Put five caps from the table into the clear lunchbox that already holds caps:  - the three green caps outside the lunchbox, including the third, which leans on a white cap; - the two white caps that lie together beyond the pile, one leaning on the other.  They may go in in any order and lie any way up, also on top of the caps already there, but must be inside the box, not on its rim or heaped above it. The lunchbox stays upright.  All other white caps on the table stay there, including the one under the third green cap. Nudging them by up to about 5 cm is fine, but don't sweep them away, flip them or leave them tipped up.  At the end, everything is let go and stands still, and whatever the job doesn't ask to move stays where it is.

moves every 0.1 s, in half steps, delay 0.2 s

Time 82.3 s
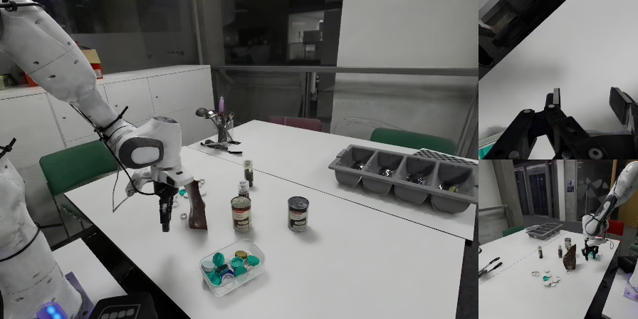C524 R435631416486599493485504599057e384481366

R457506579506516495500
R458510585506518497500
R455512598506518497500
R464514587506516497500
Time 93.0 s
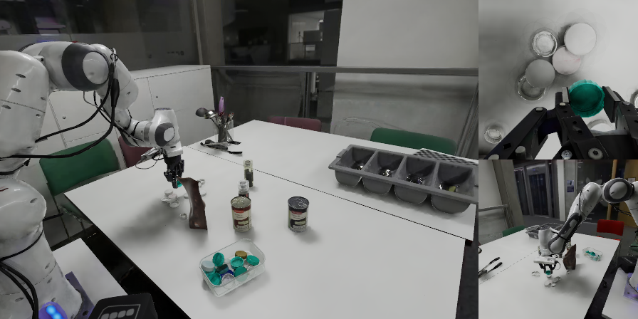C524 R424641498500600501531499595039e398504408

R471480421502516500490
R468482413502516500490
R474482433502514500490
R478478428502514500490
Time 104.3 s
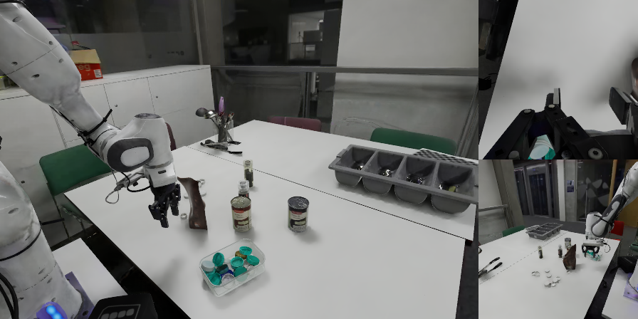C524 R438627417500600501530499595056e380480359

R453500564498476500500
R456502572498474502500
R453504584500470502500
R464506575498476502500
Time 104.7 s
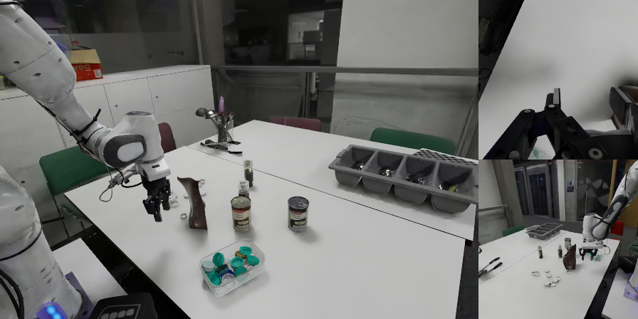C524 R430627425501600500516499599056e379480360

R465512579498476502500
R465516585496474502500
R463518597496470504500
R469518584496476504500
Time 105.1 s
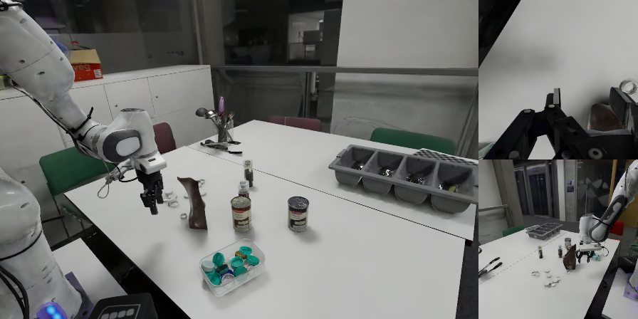C524 R423626434501600501503499600056e379480363

R472520588496476504500
R472522592496474504500
R470522602496470502500
R476522585496476502500
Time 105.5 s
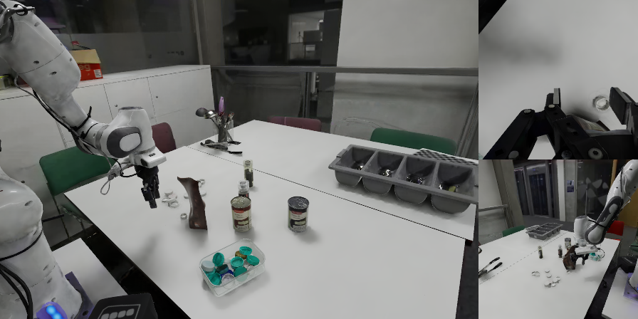C524 R418627445501600502489498599056e381481369

R480524589494474503500
R487524594494472503500
R490524604494468501500
R492522586494474501500
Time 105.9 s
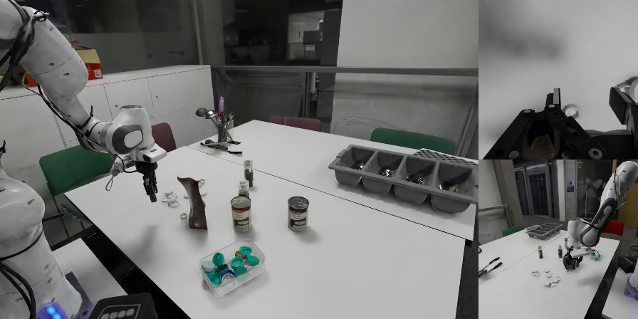C524 R414629457500600503476497597056e383483377

R500524589492474501500
R507526592492472501500
R512526603492468501500
R510524587492474501500
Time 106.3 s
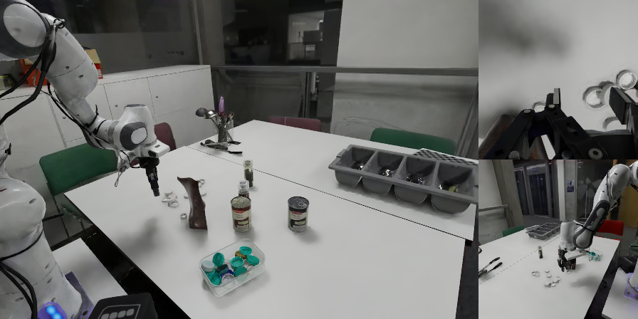C524 R412630469500600504463497593056e386486385

R518528588492472499500
R528528589492470499500
R536528599492468499500
R532526583492474499500
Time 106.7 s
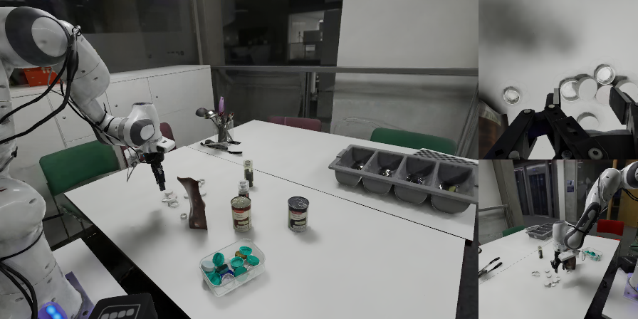C524 R413631479500600503452497588056e390490391

R540528582492474499500
R548530581494472499500
R558530588494468499500
R553528572494474499500
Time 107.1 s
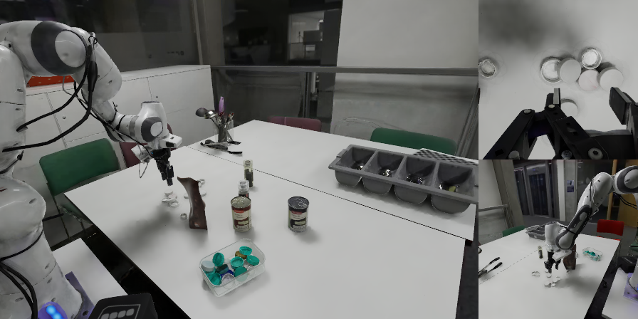C524 R418633491500600503439498579056e394496400

R559530574494474501500
R561530575492472501500
R566530585494468499500
R557528572494476499500
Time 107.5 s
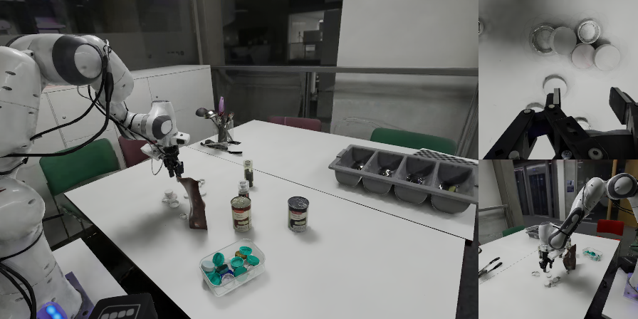C524 R424634501500600503428498570056e398502406

R555534572494476499500
R552536568494474501500
R552536566494474501500
R549534561494478501500
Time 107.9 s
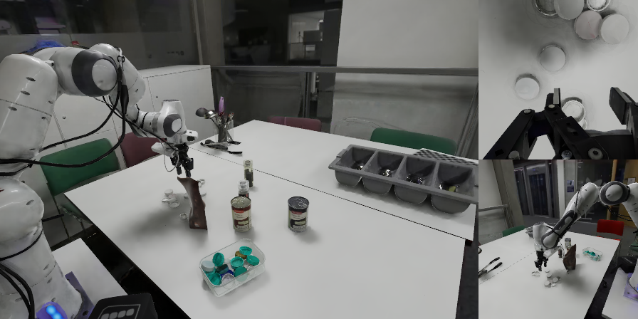C524 R431636509500600503421498561056e402508411

R544532551494482499500
R535536540494488499500
R528536531494494499500
R521536524494496499500
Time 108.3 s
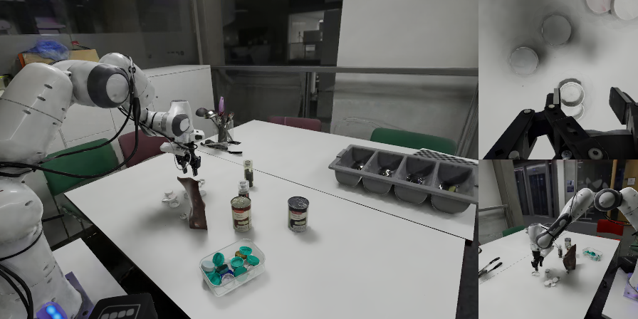C524 R437638518499600502414498550056e406517416

R520536518
R518534516
R518532514
R518532514
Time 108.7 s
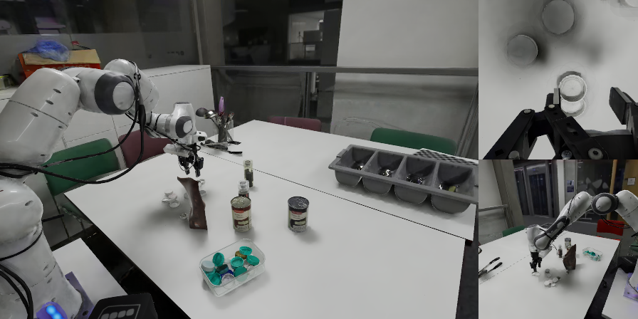C524 R439642520499600502413498549056e407521418

R515526510
R513522509
R513518505
R510516503
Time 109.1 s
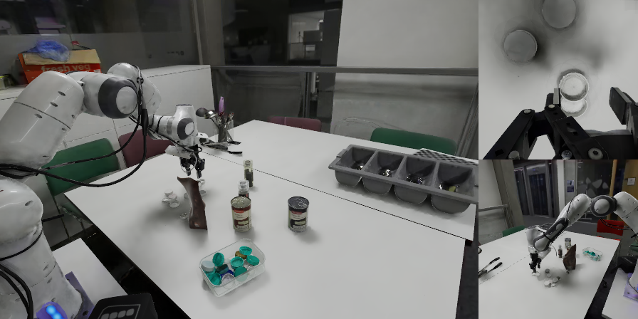C524 R439644522499600502413498549056e408524419

R510514503
R510514503
R509512505
R507510505
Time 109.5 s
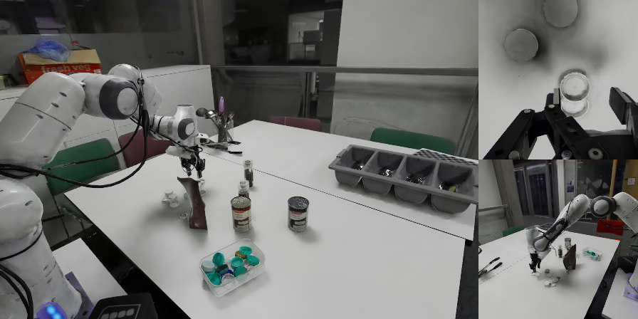C524 R440644522499600501412499548056e408525420

R504506504
hold
hold
R498496498
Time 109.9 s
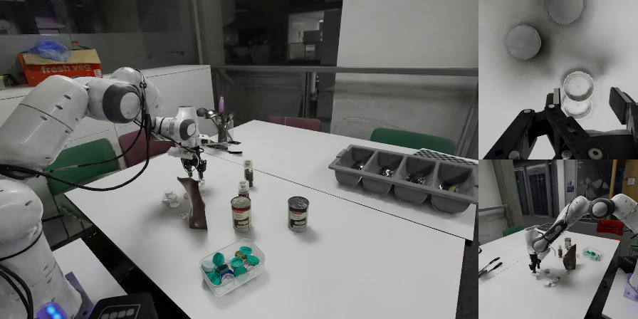C524 R441646522500600500412500547056e409527421

R498496498
R498496496
R500498496
R500498496
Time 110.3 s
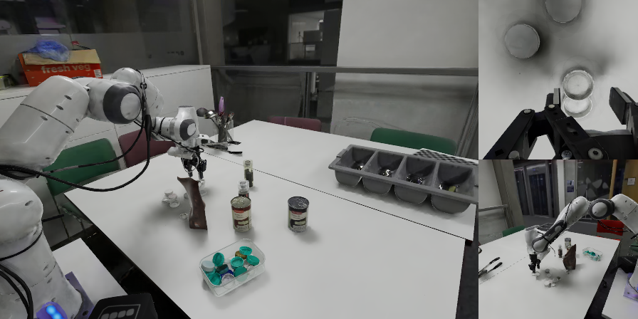C524 R441646523500600500412500548056e409528421

R500498496
R500498496
R500498496
R500514496500496500500
R502526498500494500500
R502532498500492500500
R502538500502492502500
R502538504502492502500
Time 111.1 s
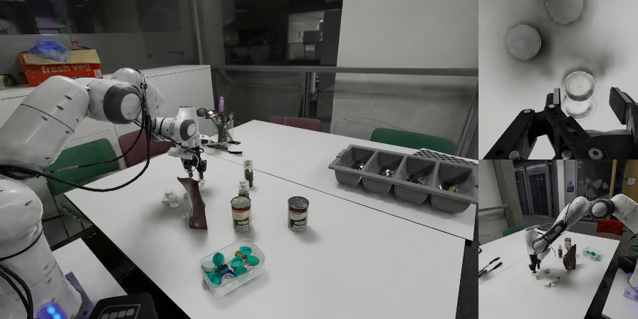C524 R441647522500600499412501548056e409528421

R503536508504492502500
R505532511506492499500
R506526515506492499500
R506526517506492499500
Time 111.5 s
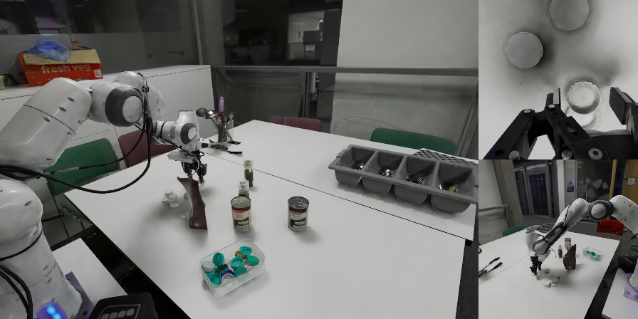C524 R441651520500600497412501547056e409530422

R506526517506492499500
R506526519508494499500
R506524519508494499500
R506518519508494499500
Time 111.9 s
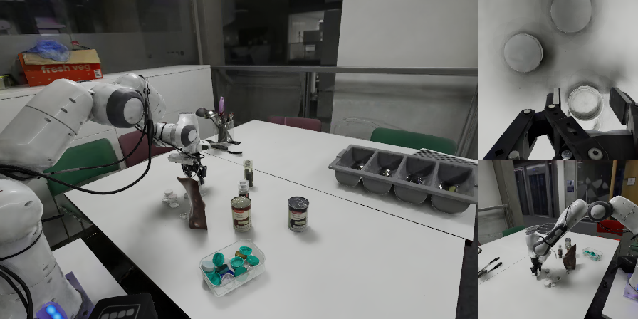C524 R441653520500600497412501547056e410531422

R506514519506494499500
R506512519506494499500
R506510519506494499500
R506512517506494499500
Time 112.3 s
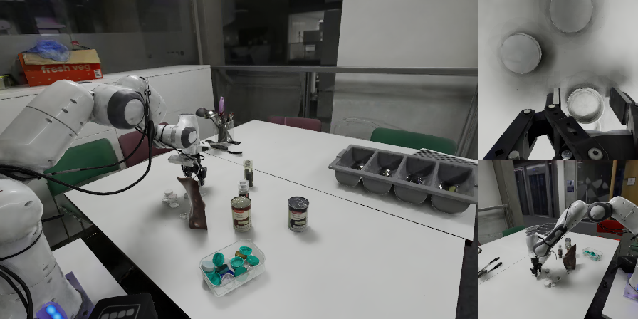C524 R441655520500600497412501547056e410531422

R506512515506494499500
R503510512
R503504506
hold
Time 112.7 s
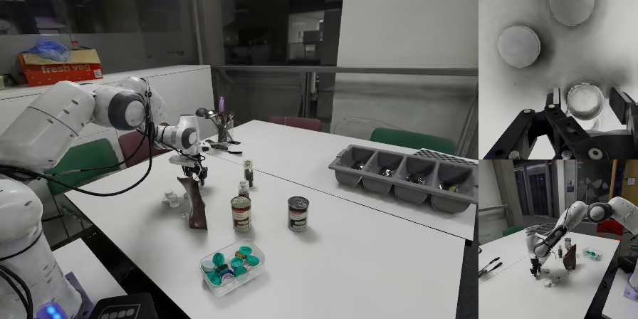C524 R441656522500600499411500545056e410533423

hold
hold
hold
hold
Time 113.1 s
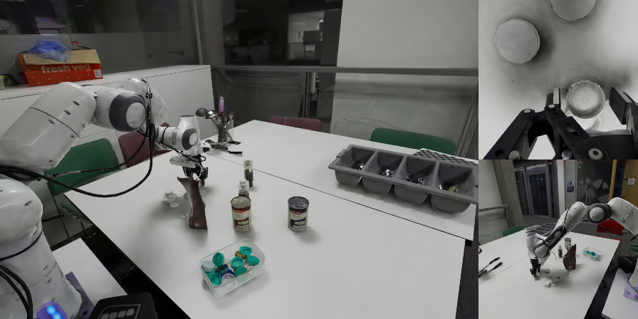C524 R442656523500600500410500544056e410534423

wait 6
R498498498498500502460
R498498498498500502460
R498498498498500500460
R498498498498500500460
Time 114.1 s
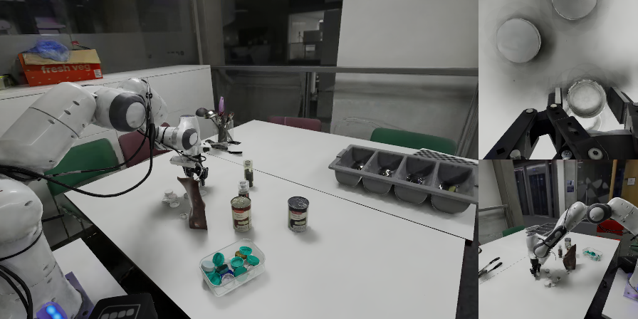C524 R442656523500600500410500544048e410534423

R500498498498500500462
R498498498498500500462
R498498498498500500462
R498498498
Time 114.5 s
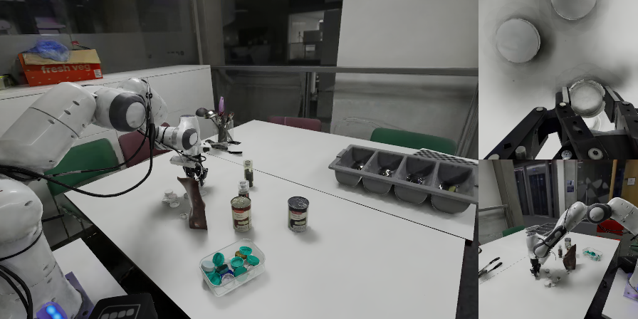C524 R442656523500600500410500544039e410533423

R500498498
hold
hold
R500472498
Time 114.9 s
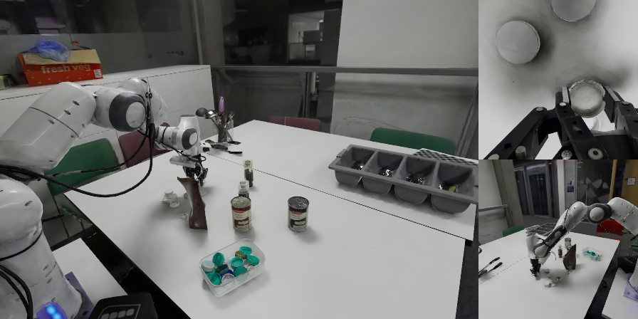C524 R442656522500600500410500544039e410533423

R498446498
R481412474500496500490
R464388450500494500490
R445402424500492500490
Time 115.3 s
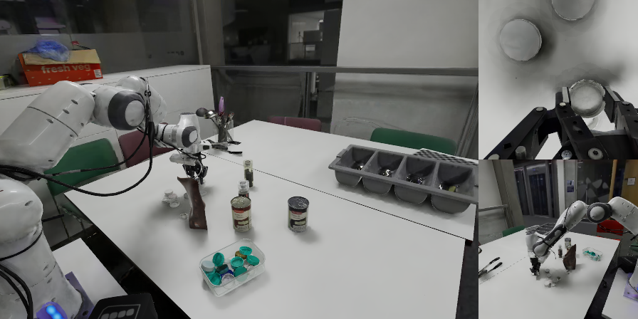C524 R442654523500600500410500544039e410532423

R435424405500492502490
R430448395500490502490
R444472414502492502490
R446482416504492502490
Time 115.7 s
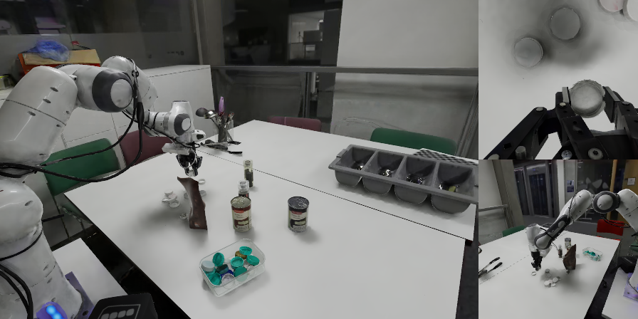C524 R436638516501600499409501541039e406518416

R444484418506494501490
R440484414506492503490
R447484428506494501490
R447480426506492501490
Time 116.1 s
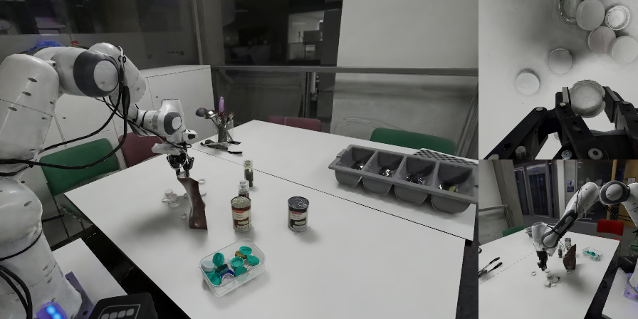C524 R430635507500600497408502538039e403508410

R445480424508492501490
R440478418508492501490
R450482429508492501490
R453480425508492499490
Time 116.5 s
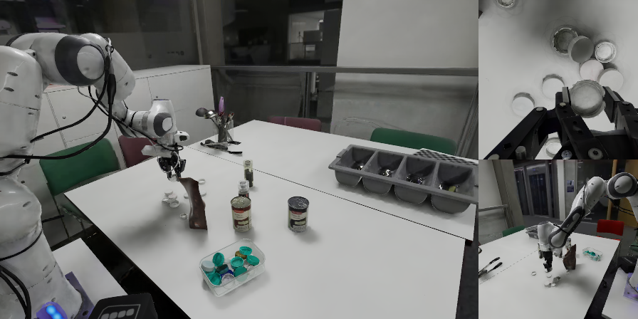C524 R423633497500600497406501535039e399501404

R457480420508492499490
R455480411506492499490
R463482426506492499490
R471482421508492499490
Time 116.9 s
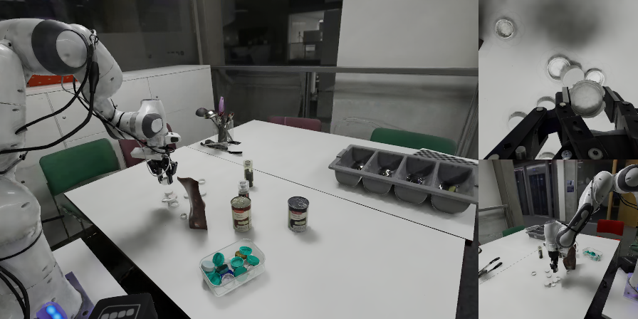C524 R416630485499600497405500532039e395494396

R476482416508492499490
R481484404508492499490
R485486419508492497490
R497486418507492495490
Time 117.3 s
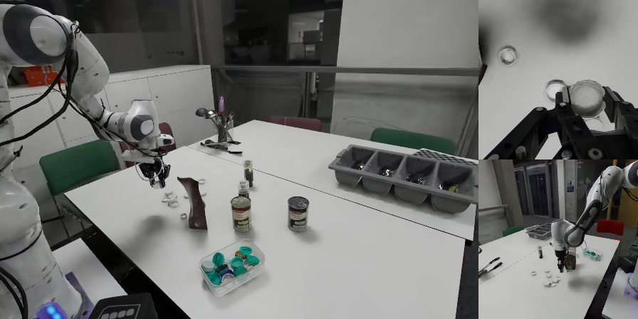C524 R411628474498600496404499529039e390488388

R504488415507490495490
R513488406508490497490
R513492422507492495490
R525492423507492495490
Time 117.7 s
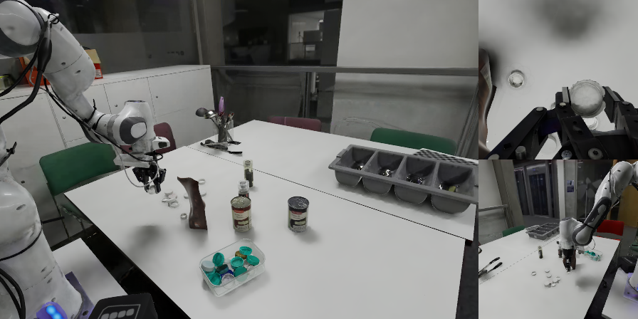C524 R411627462497600497403498526039e385484380

R535496421507492495490
R547498416507490495490
R542498431507492493490
R551500434507492493490
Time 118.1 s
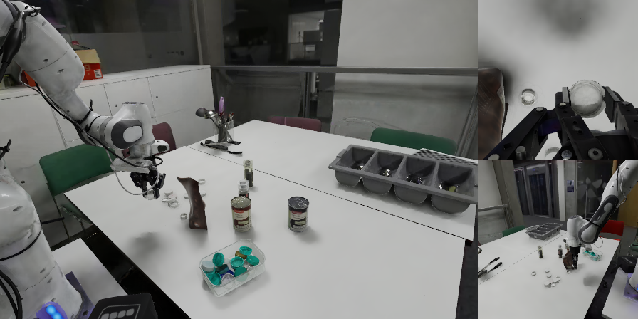C524 R414626450497600497403498523039e381482373

R555502435505492493490
R564504430505492493490
R556504443505492493490
R560506445505492493490
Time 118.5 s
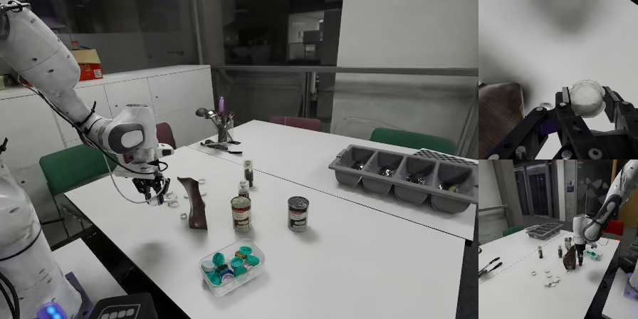C524 R420626442497600497402498520039e379481368

R564508444505490493490
R573508437505490493490
R563508448505492493490
R564508448503492494490
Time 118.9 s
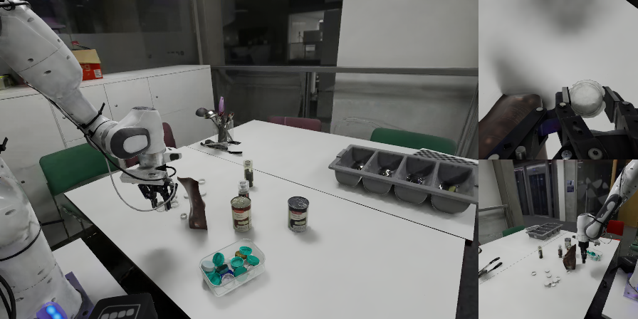C524 R429626432497600498402497517039e380481366

R568510448503490494490
R576512443503488492490
R567512450503490492490
R571516450501490492490
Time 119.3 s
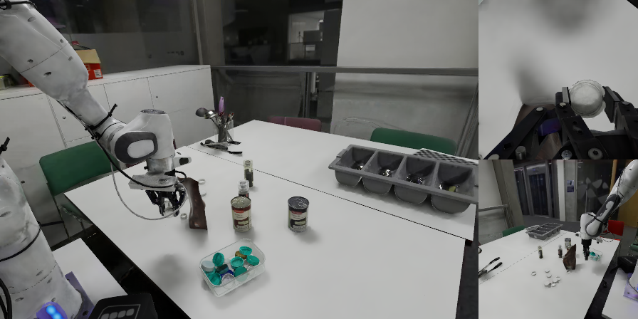C524 R438627424496600499401496515039e382481364

R575520449499488492490
R584522446499488492490
R576520457499490494490
R582522460499490494490
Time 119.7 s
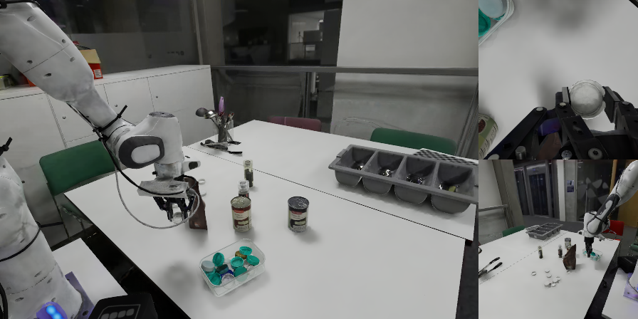C524 R447627416497600500401497512039e384481363

R588524462499488494490
R596526459499488492490
R583524466497490492490
R587528466497490494490
